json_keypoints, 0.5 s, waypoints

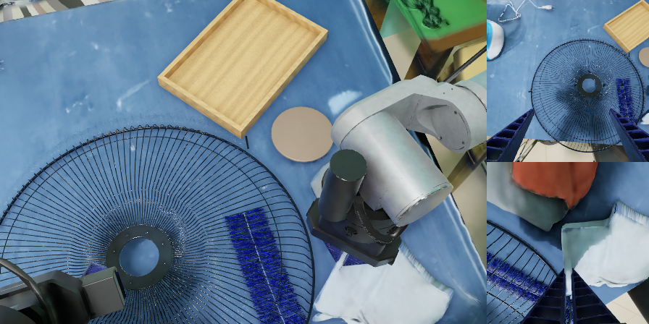R 259 -25 47, -1 -1 -100, -88 -47 2, 9. L 349 313 320, 58 -17 -80, -25 -97 3, 103. Camera 140 220 838, 37 -24 -90, -54 -84 0
{"right": {"points": [260.5, -23.3, 166.6, 271.7, -17.9, 46.3, 246.2, -31.5, 46.9]}, "left": {"points": [280.1, 333.8, 415.7, 333.6, 253.2, 321.7, 364.6, 372.6, 317.9]}}

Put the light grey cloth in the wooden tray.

{"right": {"points": [255.2, -28.5, 235.0, 263.5, -24.7, 114.9, 245.8, -34.1, 115.1]}}
